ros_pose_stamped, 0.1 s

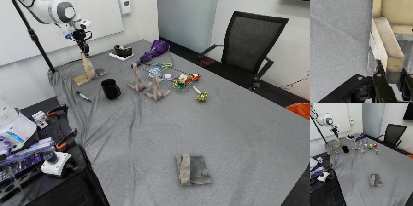R 448 341 174, -1 3 -100, -8 100 3, 19. Camera 263 -713 611, 40 62 -68, 81 -59 -6
pose: {position: {x: 0.4479, y: 0.3412, z: 0.1743}, orientation: {x: 0.041, y: -0.999, z: -0.013, w: 0.002}}
gripper: {position: 0.0190}

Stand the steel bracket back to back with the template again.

pose: {position: {x: 0.4492, y: 0.3428, z: 0.1771}, orientation: {x: 0.041, y: -0.999, z: -0.015, w: 0.002}}
gripper: {position: 0.0004}
